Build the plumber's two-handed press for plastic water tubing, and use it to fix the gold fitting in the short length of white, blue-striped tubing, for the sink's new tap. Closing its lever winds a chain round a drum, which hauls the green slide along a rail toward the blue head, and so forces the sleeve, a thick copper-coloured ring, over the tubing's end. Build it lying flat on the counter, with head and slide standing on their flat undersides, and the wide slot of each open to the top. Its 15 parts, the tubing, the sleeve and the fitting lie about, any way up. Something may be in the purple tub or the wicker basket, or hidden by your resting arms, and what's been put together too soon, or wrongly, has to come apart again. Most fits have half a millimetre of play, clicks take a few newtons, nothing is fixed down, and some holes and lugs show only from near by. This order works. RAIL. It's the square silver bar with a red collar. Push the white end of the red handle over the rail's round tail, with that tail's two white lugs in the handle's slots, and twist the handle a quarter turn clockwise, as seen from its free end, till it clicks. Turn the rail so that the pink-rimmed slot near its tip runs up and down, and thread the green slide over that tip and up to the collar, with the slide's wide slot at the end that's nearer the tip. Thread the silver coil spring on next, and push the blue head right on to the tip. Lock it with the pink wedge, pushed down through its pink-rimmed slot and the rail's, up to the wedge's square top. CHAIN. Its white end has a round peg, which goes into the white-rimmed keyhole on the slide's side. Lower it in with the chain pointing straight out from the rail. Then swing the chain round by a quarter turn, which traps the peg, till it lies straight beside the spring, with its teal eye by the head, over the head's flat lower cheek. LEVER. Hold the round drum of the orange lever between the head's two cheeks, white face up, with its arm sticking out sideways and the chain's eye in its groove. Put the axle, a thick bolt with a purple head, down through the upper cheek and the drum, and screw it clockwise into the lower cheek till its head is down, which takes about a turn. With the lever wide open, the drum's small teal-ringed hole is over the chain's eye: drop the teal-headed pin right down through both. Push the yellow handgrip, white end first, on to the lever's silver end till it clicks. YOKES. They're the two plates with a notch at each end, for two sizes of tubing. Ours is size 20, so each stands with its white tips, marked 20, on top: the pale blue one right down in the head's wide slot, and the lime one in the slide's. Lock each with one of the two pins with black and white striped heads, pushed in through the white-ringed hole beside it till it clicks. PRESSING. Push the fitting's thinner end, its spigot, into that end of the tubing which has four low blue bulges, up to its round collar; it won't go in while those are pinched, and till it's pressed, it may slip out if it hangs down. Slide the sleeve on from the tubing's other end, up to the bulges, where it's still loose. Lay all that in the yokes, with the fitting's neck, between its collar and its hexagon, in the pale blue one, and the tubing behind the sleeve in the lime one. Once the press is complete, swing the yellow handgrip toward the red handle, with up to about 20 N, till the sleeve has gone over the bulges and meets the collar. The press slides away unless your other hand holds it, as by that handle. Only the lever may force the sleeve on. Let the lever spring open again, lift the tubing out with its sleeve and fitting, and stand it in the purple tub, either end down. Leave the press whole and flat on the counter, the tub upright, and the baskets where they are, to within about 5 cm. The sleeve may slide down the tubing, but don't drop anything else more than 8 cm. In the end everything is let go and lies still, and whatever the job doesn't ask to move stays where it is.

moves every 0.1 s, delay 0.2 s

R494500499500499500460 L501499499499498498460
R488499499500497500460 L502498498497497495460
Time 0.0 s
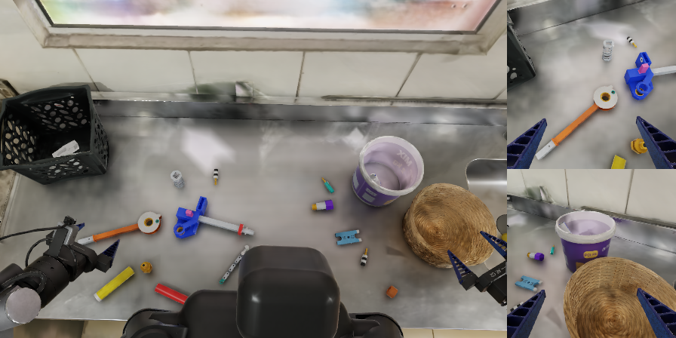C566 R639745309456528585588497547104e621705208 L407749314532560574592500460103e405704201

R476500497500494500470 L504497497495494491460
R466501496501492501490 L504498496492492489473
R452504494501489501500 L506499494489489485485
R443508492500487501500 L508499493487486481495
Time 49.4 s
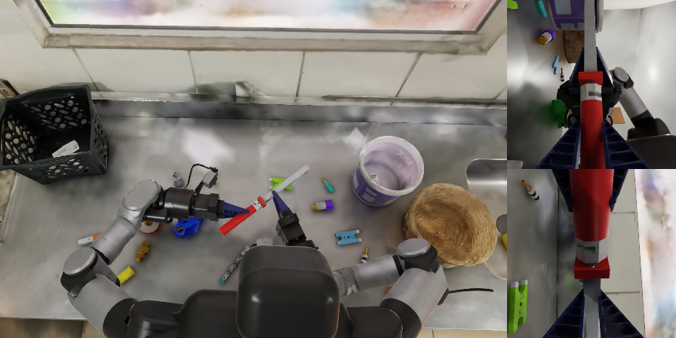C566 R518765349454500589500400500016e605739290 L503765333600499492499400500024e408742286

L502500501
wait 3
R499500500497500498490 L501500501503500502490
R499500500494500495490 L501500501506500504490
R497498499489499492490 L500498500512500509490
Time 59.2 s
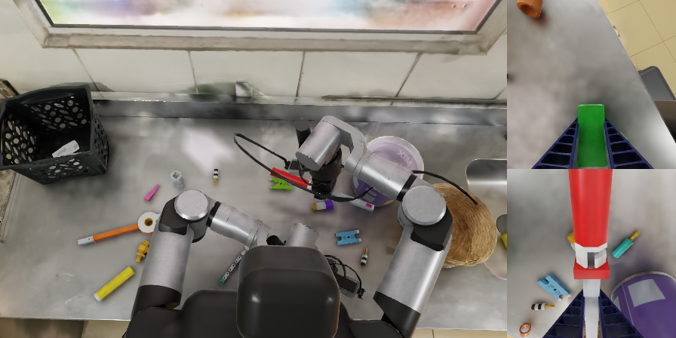C566 R561772350517598494537500593016e589691311 L561788281547585477457500410028e466720317

R498499494500506500490e498491499 L481473520
R499499489500512499490 L471475531501501500490
R497500484500517500490 L465477536
R494500478500523500490 L457484544500501499490
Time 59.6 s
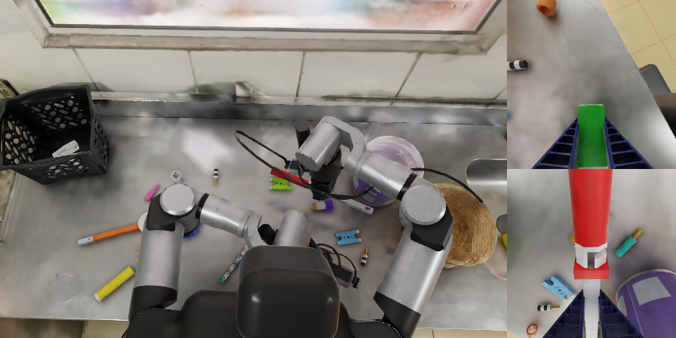C566 R560772348516598492546500589016e589690311 L553778289547585476455499411028e457715318

R492500475500527500490 L453489547500502499490
R489501473499529500490 L451495550
R488502473499531500490 L452496550500500500490
R486503475500532500490 L450501550500501500490
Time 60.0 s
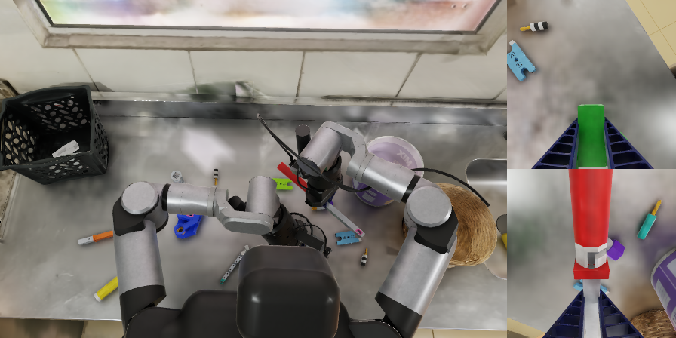C566 R557772338512598486577500564016e592689310 L534773308547585475452500412028e440712317

R485503476500532500490 L451504550
R483503478499531500490 L450509550500500500490
R483504480499531500490 L451511549
R483505483500532500490 L453514547499500500490
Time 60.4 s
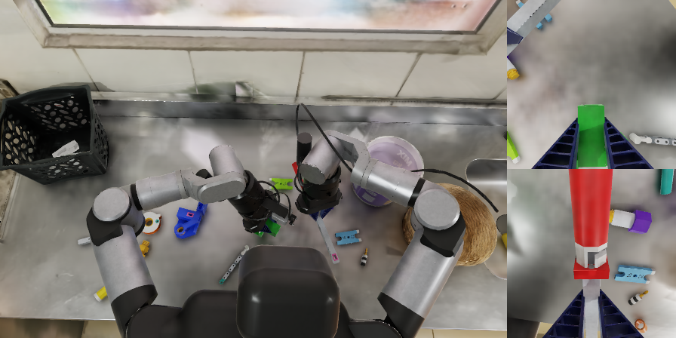C566 R551773330505598482596500527016e595688308 L517775326546585474450501414028e429712315

R483505485500532500490 L455516545
R482505487500531500490e510508497 L464516537
R482505489499531501490e510509497 L472514528500499500490e508496504
R481505493500531502490 L482510518e508493505
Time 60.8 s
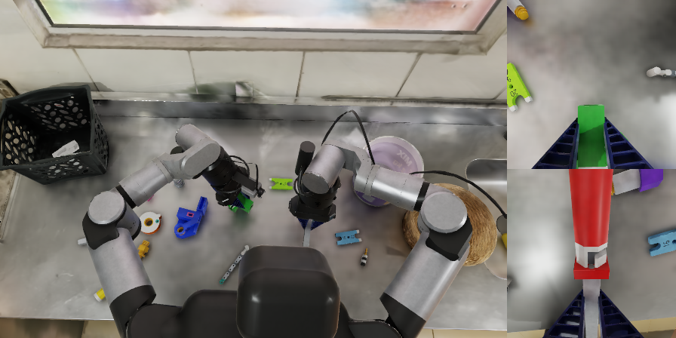C566 R542775323496598482596499473016e598688306 L497782347545585473449500414028e427714313

R482505495500532500490 L486507515
R485507497500531500490 L494503507
R486507500500531500490
R489507502500531500490e507506497 L502499499
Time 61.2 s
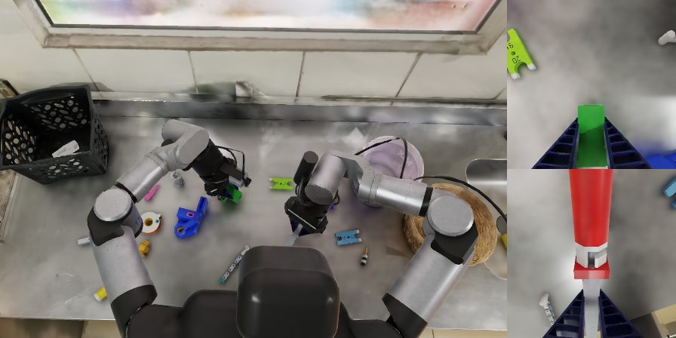C566 R534777321487598486573500431016e601689305 L491785353545585474449501414028e429713314

R490507502500530500490e507507497 Le503491502
R491506503500529501490 Le503489503
R492506504500529501490 L497500502
R497508505500529500490
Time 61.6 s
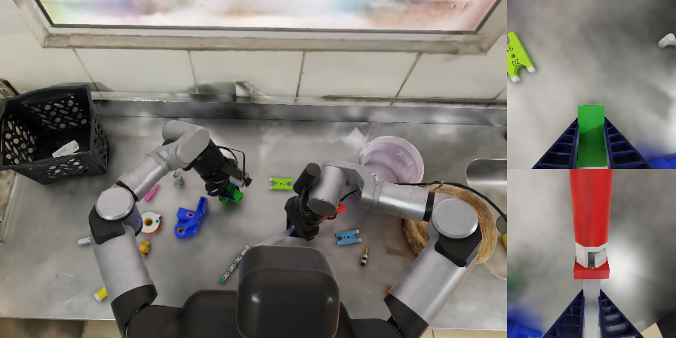C566 R530780323482598494534500406016e603690303 L491785352545585473449500414028e429712315

R498508506500528500490
R500508506500527500490
R501507505500526500490 Le503490502
R503508505500524500490e505508499 Le503490502
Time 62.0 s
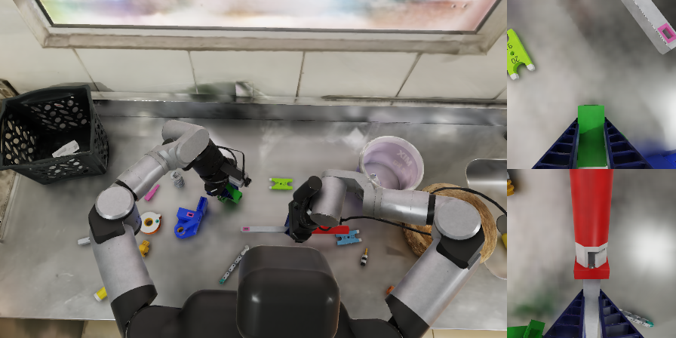C566 R529783325481598502491500400016e605690302 L491785352545585473449500414028e429711315

R504508505501523500490e505511499 L498500501
R504507503500520500490
R502505502500515500490
R502504503500510500490
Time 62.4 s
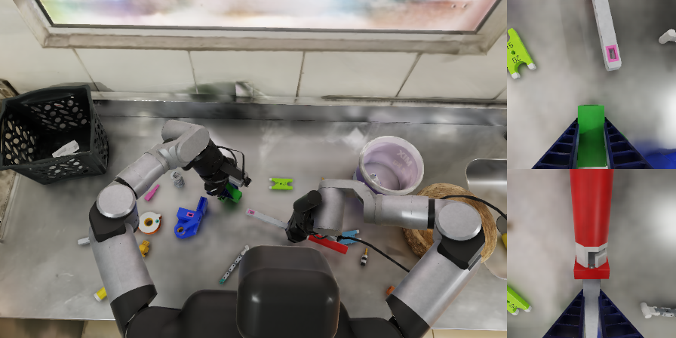C566 R531786327483598508457500409016e606692302 L491785353545585474449501414028e430709315

R502504500500506500490
R501502500500503500490 Le504494502
Le504494502
hold
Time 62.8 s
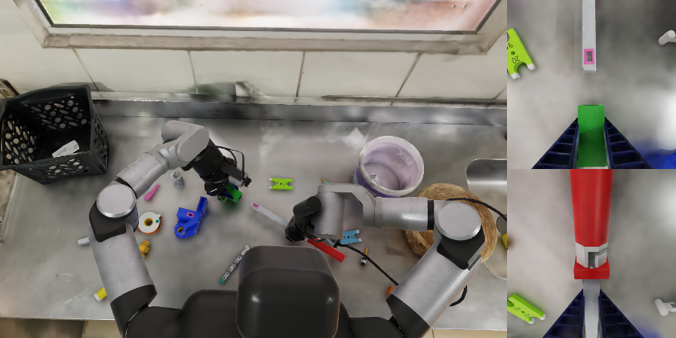C566 R532787328484598510448500415016e606693302 L492785352546585473449501414028e430708315

hold
hold
hold
hold
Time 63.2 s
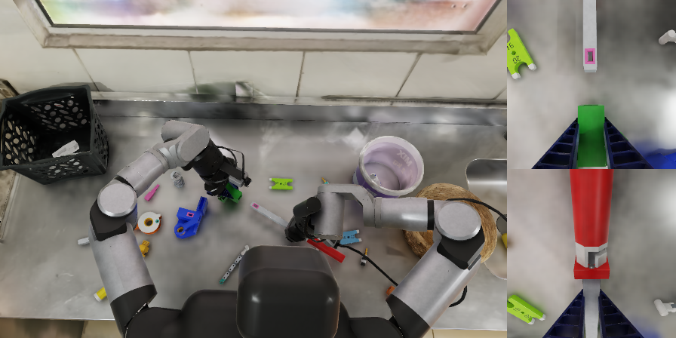C566 R532787328484598510448500415016e606693302 L491785353545585474449501414028e430707315

hold
hold
hold
hold
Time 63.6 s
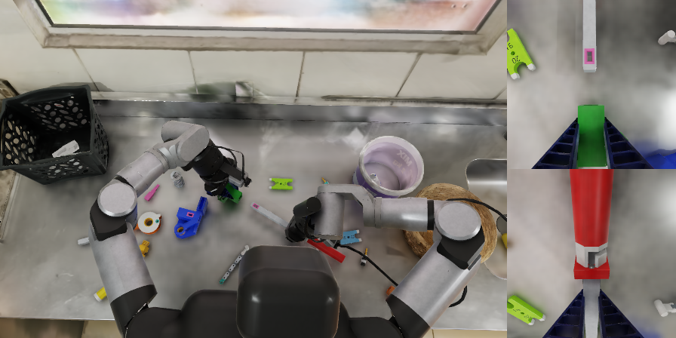C566 R532787328484598510448500415016e606693302 L491785352545585473449500414028e430707315

R499503500
R499506499
R499511499
R500516499
R500515499
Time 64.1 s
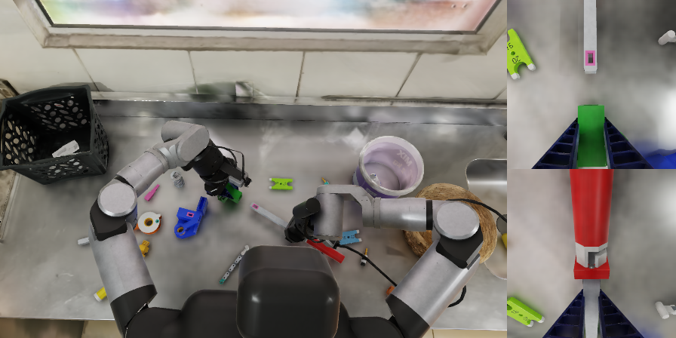C566 R532789328484598510448500415016e606694302 L491785352545585473449500414028e430707315

R500512500
R499507500
R500504500
R500502500
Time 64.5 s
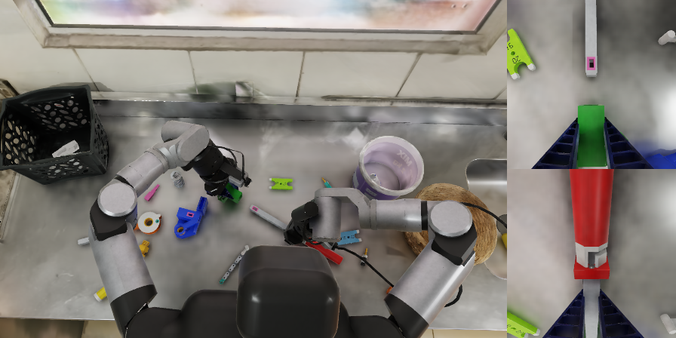C566 R532794328484598510448500415016e605697303 L491785352545585473449500414028e430707315

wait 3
R500501500501499500514
R500501500501499500514
R501501499500500500511
hold
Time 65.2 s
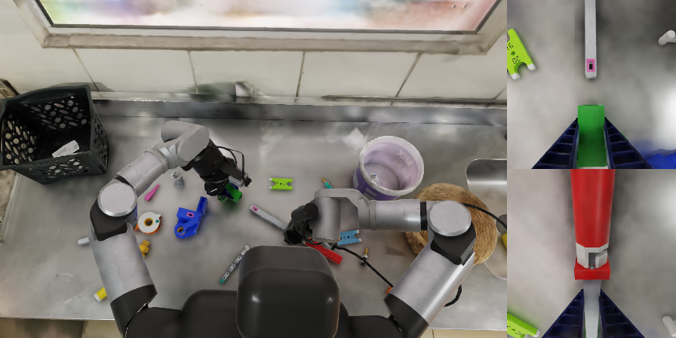C566 R532795328484598511448501414027e605697303 L491785352545585473449500414028e430707315

hold
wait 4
R500496500
R500493500
R499486501
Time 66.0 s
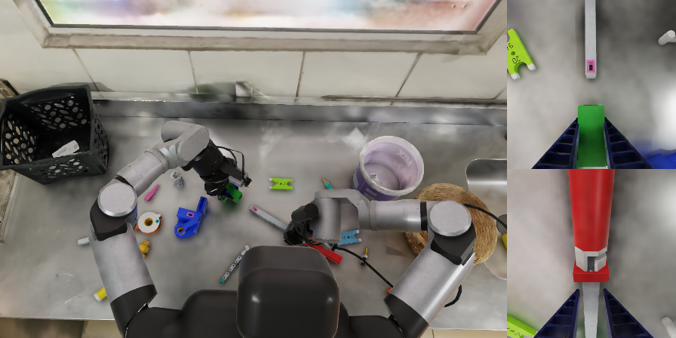C566 R532795328484598510448500414028e605696303 L491785352545585473449500414028e430707315

R498481502502498501500
R493477507505494504500
R489477510507491506500
R484479516512488509500
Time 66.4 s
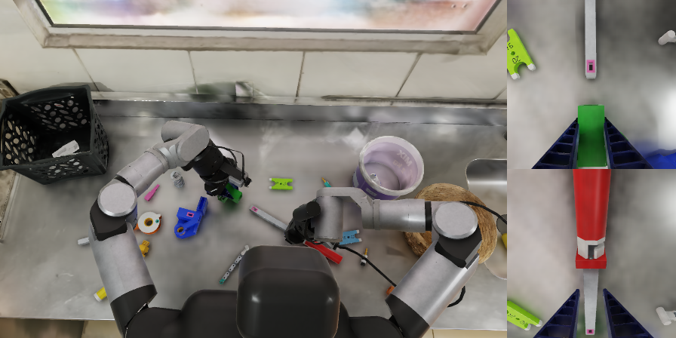C566 R531788328481597512451502413028e607694301 L491785352545585473449500414028e430707315

R481482520516485511500
R481486522520482511500
R482487525523481510500
R488487523523483508500
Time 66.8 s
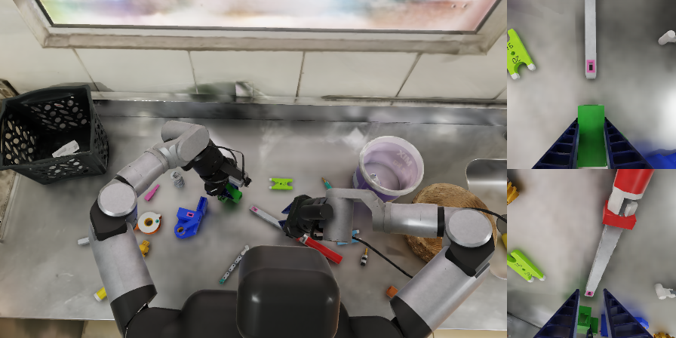C566 R524781337464589529470518406028e612694297 L491785352545585473449500414028e430707315

R493486522524484506500e517518485
R499485520525485504500e518519483
R503485519526487502500
R508486516526488499500
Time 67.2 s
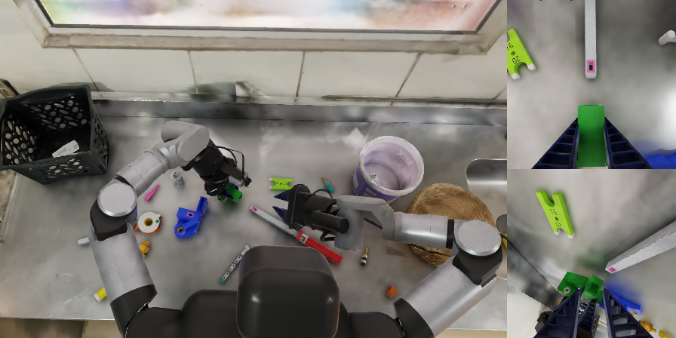C566 R521775347448571547491550414028e618699291 L491785352545585473449500414028e430707315

R510486513525489497500
R514487510525490495500
R516488507526490494500
R518490504525490491500
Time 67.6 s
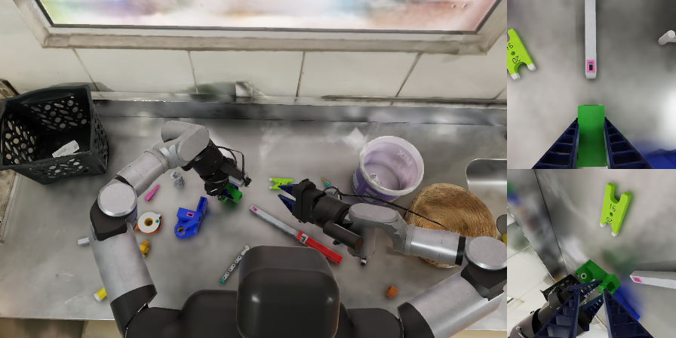C566 R525769353442553561508579439028e624705282 L491785352545585473449500414028e430707315

R519492502524491490500
R519493498525490489500e511512472
R520496495524491487500
R520498494522491486500
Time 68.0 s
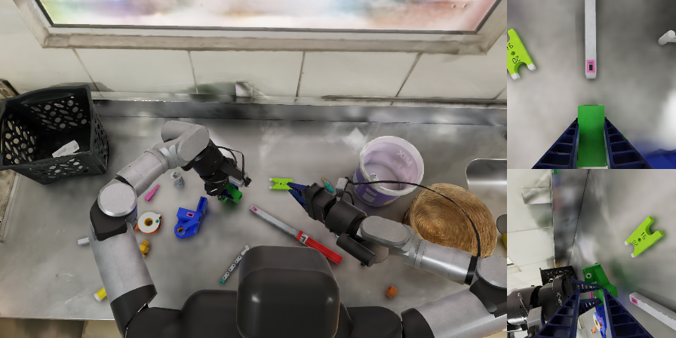C566 R532765353438538569529592475028e628709272 L491785352545585473449500414028e430707315

R517499491521491486500
R517501489520491485500
R516503488519491485500
R514503487517491486500e502517467
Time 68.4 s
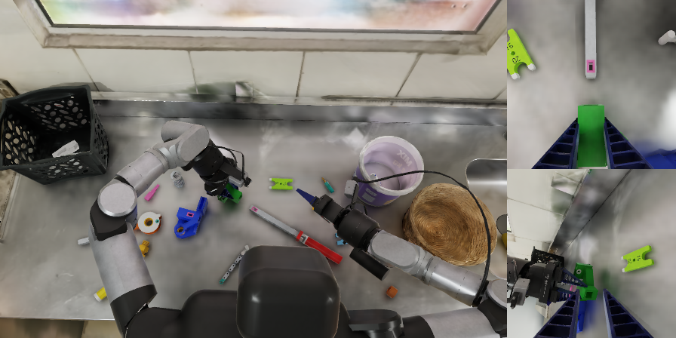C566 R539765349436530570551586509028e631713260 L491785352545585473449500414028e430707315

R513505486516492486500
R513506485515492487500
R511507484514491486500
R512509483514490485500e495514470
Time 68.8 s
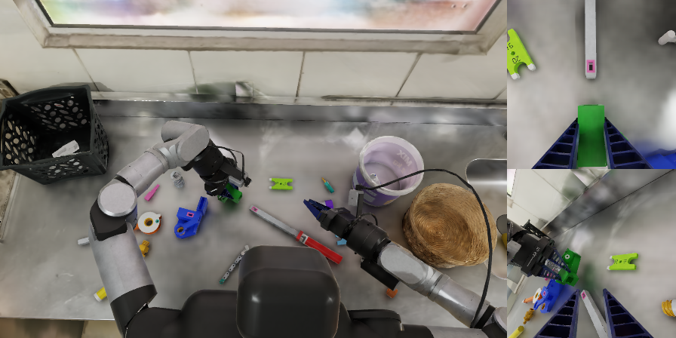C566 R543768341432529567564567536028e631719247 L491785352545585473449500414028e430707315

R511510480514489485500
R513513476513488484500
R514515475514486483500
R513517472514485482500
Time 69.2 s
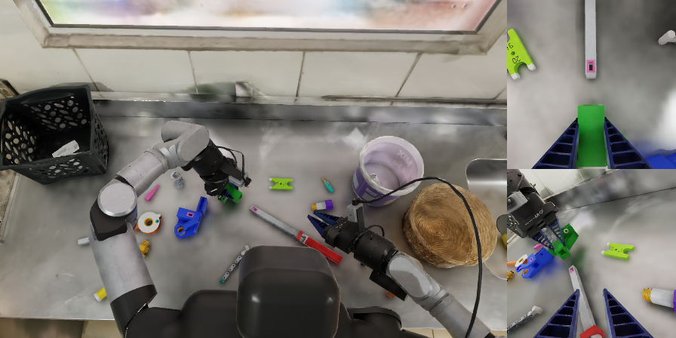C566 R547773332428533561569542559028e628725235 L491785352545585473449500414028e430707315

R514520471513485482500
R512517473510486485500
R511515478508488487500
R508511485506492491500
